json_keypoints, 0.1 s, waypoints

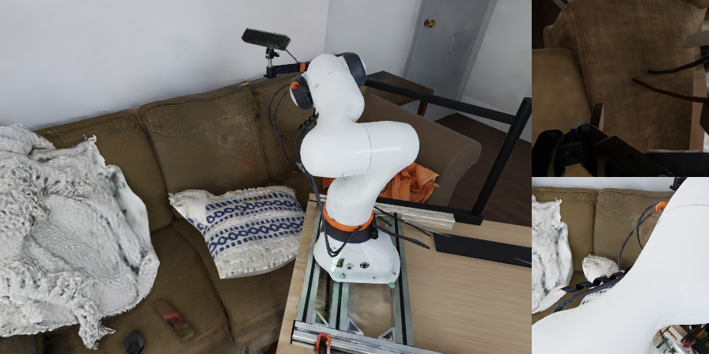R 396 25 81, -62 22 -75, -49 65 58, 88. Camera -672 38 1041, 78 20 -59, 24 -97 0
{"arm": {"points": [470.8, -0.8, 172.1, 422.6, -9.7, 50.0, 370.3, 60.3, 113.0]}}

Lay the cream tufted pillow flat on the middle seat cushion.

{"done": true}
